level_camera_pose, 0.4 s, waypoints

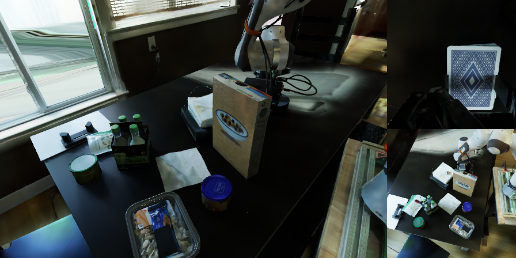R 274 499 792, 1 100 -2, -88 2 47, 62. Camera 545, -2 59 81, 100 4 0
R568625448501600498412502547062

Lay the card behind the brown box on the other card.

R567629451500600500412500547062
